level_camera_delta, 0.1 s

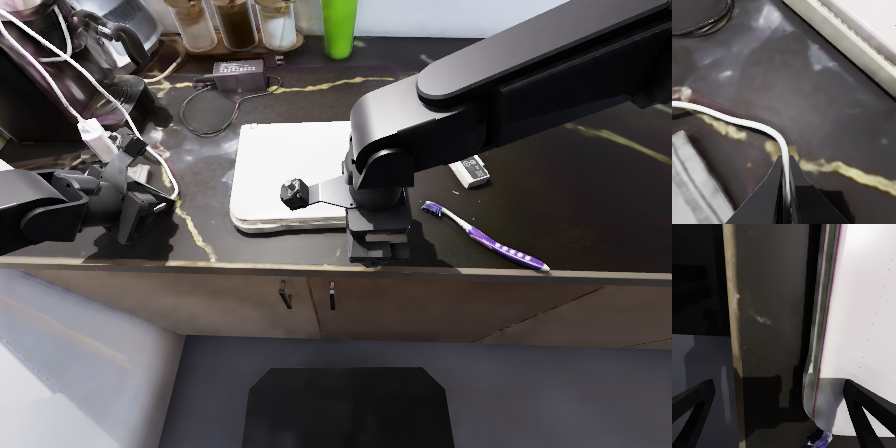R 42 364 205, 0 100 0, -5 0 100, 100. L -275 394 271, 33 77 55, 80 8 -59, 5. Base. Camera 407, -1 86 50, 100 1 0

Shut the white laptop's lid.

R501504501500502500500 L500500500500500500495 B500500500
